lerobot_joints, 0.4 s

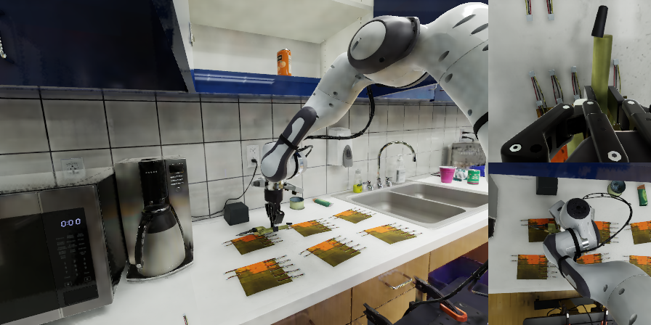R joints -8 34 16 -112 -14 144 -68, 607 86 49, -1 2 -100, -99 13 1, 18. Camera -46 487 424, 91 -39 -13, -40 -91 -5
{"j1.pos": -7.6, "j2.pos": 34.4, "j3.pos": 15.6, "j4.pos": -112.0, "j5.pos": -13.5, "j6.pos": 144.1, "j7.pos": -68.3, "grip.pos": 21}

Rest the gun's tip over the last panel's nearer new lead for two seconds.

{"j1.pos": -6.4, "j2.pos": 38.1, "j3.pos": 14.3, "j4.pos": -107.8, "j5.pos": -15.4, "j6.pos": 143.6, "j7.pos": -68.6, "grip.pos": 0}
